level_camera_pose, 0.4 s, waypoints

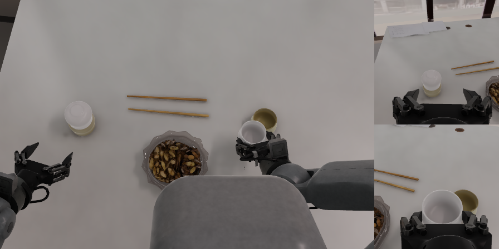R 177 1278 552, -17 70 69, 97 -1 25, 75. L -322 1145 459, 23 58 78, 96 1 -28, 89. Camera 1373, 0 91 42, 100 0 0
R544820388483570569597499525075 L420786365523558578596501472089

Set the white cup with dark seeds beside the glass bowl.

R536831376482571568596500526035
